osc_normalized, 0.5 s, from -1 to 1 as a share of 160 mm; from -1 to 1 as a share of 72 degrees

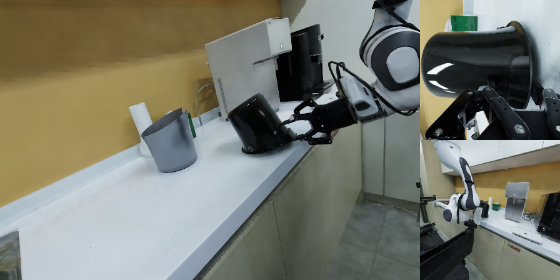R 478 -94 428, 92 26 -28, -27 -8 -96, 50. Camera 190 458 656, 72 -61 -31, -69 -68 -25

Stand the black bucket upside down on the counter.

[-0.033, -0.008, 0.017, -0.005, 0.014, 0.005, -0.24]
